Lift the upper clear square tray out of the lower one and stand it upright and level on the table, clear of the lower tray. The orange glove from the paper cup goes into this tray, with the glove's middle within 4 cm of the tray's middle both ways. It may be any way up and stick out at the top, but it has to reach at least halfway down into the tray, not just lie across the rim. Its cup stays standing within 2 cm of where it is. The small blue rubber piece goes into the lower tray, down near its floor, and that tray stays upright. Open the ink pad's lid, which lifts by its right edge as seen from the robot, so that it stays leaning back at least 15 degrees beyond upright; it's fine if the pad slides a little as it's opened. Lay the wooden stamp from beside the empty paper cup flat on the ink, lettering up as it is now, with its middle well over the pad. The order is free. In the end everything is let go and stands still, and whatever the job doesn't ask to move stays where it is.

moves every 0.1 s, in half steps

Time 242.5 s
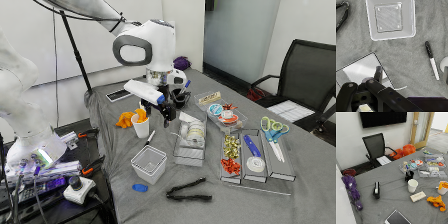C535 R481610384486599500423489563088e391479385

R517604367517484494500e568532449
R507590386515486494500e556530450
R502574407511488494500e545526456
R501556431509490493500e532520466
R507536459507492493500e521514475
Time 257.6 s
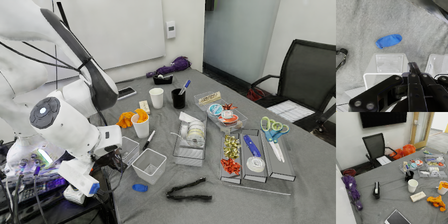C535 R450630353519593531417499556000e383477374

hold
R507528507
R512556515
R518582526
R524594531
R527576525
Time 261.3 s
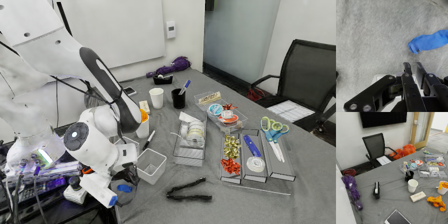C535 R456651355520594527420499560011e403489361

R464434499498548514500
R463454509498552518505
R465470509496554519509
R468478504494556519508
R470484500492556519508
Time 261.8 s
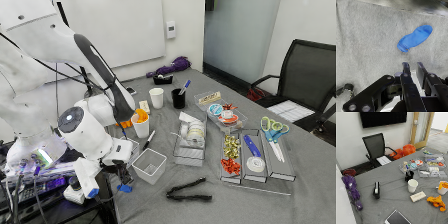C535 R453645354518596519444494582018e399484368

R471486498492556519505
R473486497492556519508
R476486499492558517500
R476486499492558517508
R476486501492558517505
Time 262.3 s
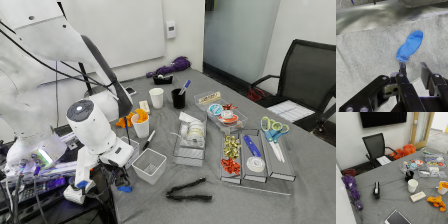C535 R450646353511599510475493597029e400484373

R474488501492558517508
R474488501492558515500
R474490503492558515508
R474492505494558515505
R477492509498544512500
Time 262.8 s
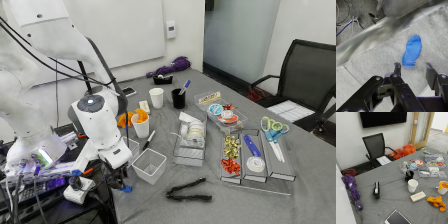C535 R449646352504600501508499600040e402484379

R480494513501528510500
R481494513503516506500
R481496511503510506500
R481496511503508506500
R481496513503506506500
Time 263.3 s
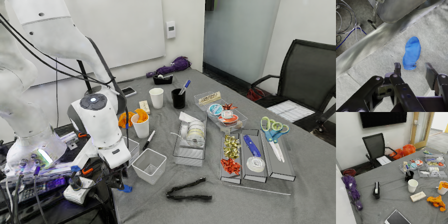C535 R448646352502600499516500599040e402484381

R485496512504504503500
R491494511
R497492506
R501492504
R502492502
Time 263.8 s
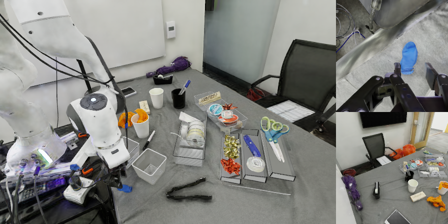C535 R446646353500600501518499598040e401483381

R500494502
hold
hold
hold
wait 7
R502522498498498500500
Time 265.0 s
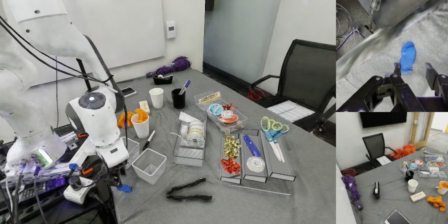C535 R446645353501600501518498598040e400483381

R504538497498496500500
R504550497498494500500
R509554491496494501500
R513554488496494499500
R515546488496494499500
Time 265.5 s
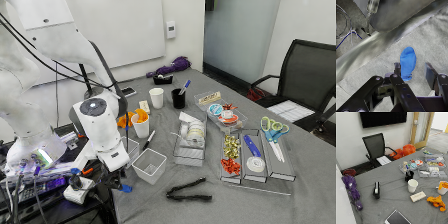C535 R445650354500600503515497599040e405486379

R513540490496496499500
R513536490
R513530492
R513528494
R513526494
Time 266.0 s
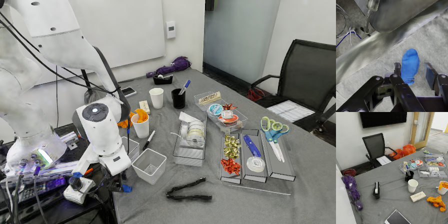C535 R446653354500600503514497599040e408488377

R511526492
R511526492
R511526492
R511526492
R511522492
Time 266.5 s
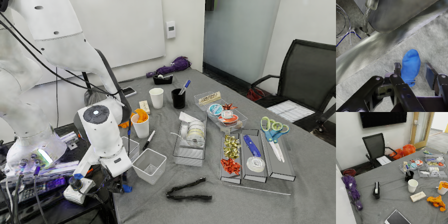C535 R446655354500600503514497599040e410489376

R509520493
R509518495
R509516495
R509516495
R507514495
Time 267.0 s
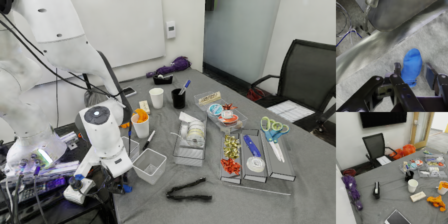C535 R446656353501600502514498599040e411490375

R505512495
R504506497
R502506498
R502506498
R502506498
R502506498
R502506498
R502506498
R502506498
R502506498
R502506498
R502506498498500500487
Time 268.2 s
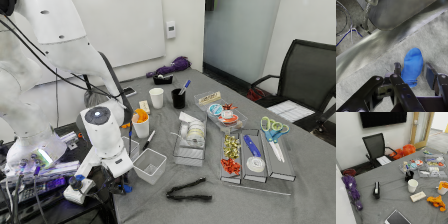C535 R447657353501600501514499599040e412491375

R502506498498500500487
R502506498498500500489
R495502495
R495502495
R495502495
R495502495
R495502495
R495502493
R495502493
R495492495
R495480495
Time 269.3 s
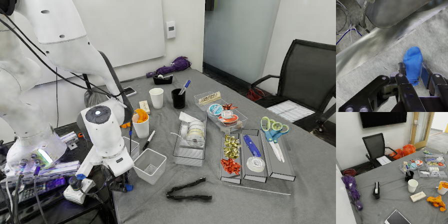C535 R447656354501600501513499599028e411490376

R495438495
R496398499
R498402514
R490420534508504499500
R477450543510504501500
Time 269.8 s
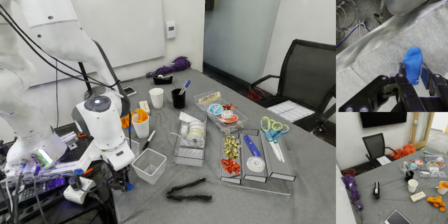C535 R451647349502600496512503599028e405486383

R470470534510504503500
R471480528509504505500
R475482525509504505500
R485480522506502501500
R494482519
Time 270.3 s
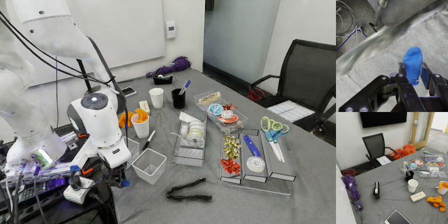C535 R447645352500600500514500599028e401483383

R500486512
R503492506
hold
R501502496
R501504496
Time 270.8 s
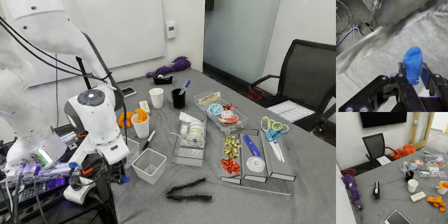C535 R447643354501600501514499599028e397481382

R501504496
R501504496
R501504496
R502504498
R502504498
R502504498
R502504498
R510464503498496502500
R519422510498494500500
R544412528502486500500
R563414552507482495500
R573430563509478495500
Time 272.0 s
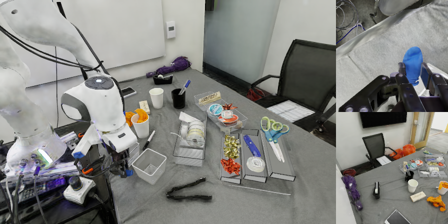C535 R453633356500600499505501600028e390478383

R579448560506474497500
R582464556504472499500
R584474555502470500500
R579508546502472500500
R571542537500474502500
